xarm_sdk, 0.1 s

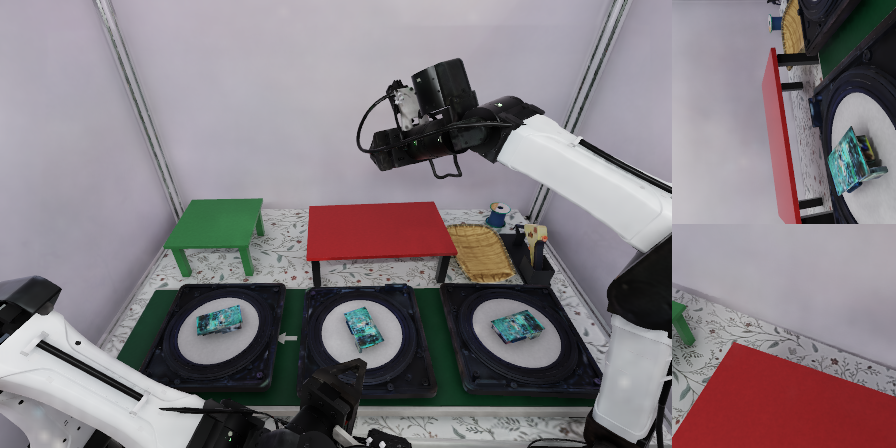R 421 -93 378, 79 37 -48, 42 -91 1, 78. L 60 -16 186, 80 -56 -23, -18 14 -97, 44. Camera -200 -4 667, 80 3 -60, 2 -100 -2
right.set_servo_cartesian([421.5, -93.1, 377.8, 179.4, -61.0, 25.6])
right.set_gripper_position(755)
left.set_servo_cartesian([60.2, -16.2, 186.3, -103.3, 0.3, -125.1])
left.set_gripper_position(422)

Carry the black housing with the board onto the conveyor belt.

right.set_servo_cartesian([421.5, -93.1, 378.0, 179.4, -60.9, 25.6])
right.set_gripper_position(754)
left.set_servo_cartesian([60.1, -16.7, 180.9, -103.4, 0.7, -125.1])
left.set_gripper_position(424)
